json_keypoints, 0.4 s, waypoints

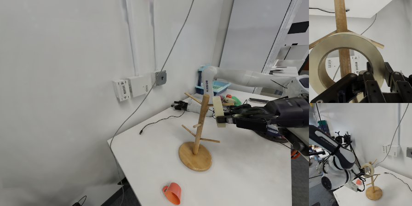R 593 78 297, 85 41 -34, -39 91 12, 22. Camera 521 409 499, 70 -55 -45, -64 -77 -5
{"arm": {"points": [491.3, 28.6, 337.5, 601.3, 58.6, 294.5, 584.7, 96.9, 299.4]}}

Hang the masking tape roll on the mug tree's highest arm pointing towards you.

{"arm": {"points": [492.6, 33.6, 337.4, 598.1, 73.7, 295.5, 589.9, 92.5, 297.9]}}
